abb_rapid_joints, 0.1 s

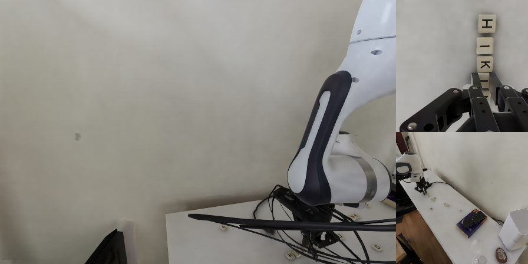R joints 20 43 -1 -136 40 179 71, 422 90 14, -1 0 -100, 100 -1 -1, 17. Camera 129 547 494, 89 -34 -29, -36 -93 0
MoveAbsJ [20.1,42.6,-1.1,-136.3,40.0,179.1,70.5], vmax, fine, tool0;
g_MoveTo 17.5;

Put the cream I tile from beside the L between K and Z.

MoveAbsJ [19.5,42.8,-0.7,-136.2,39.9,179.7,69.7], vmax, fine, tool0;
g_MoveTo 0.3;
